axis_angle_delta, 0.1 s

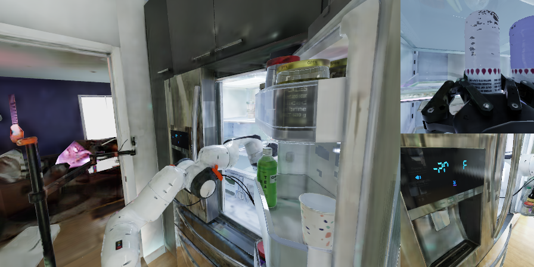R 946 -55 314, 85 34 -40, -37 93 0, 59. Camera -75 -583 661, 59 79 -15, 80 -60 -4

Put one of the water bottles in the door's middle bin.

position: 0.0 0.0 1.5; rotation: 0.21 -0.81 0.55 0.4; gripper: 1.9
